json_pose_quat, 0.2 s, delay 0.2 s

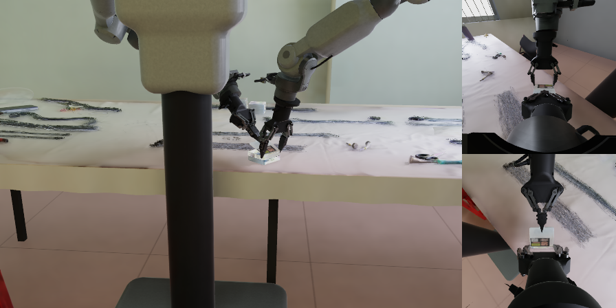R 193 -219 28, 19 21 -96, 75 -67 0, 78. L 225 -183 59, -51 -57 -64, -74 67 0, 0. Camera -1217 -235 465, 95 9 -30, 10 -100 0
{"right": {"position": [0.193, -0.219, 0.028], "rotation": [0.059, -0.903, -0.404, -0.131], "gripper": 0.078}, "left": {"position": [0.225, -0.183, 0.059], "rotation": [0.386, 0.368, -0.828, 0.174], "gripper": 0.000}}

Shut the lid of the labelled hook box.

{"right": {"position": [0.193, -0.221, 0.027], "rotation": [0.057, -0.904, -0.404, -0.129], "gripper": 0.072}, "left": {"position": [0.229, -0.179, 0.046], "rotation": [0.386, 0.371, -0.826, 0.173]}}
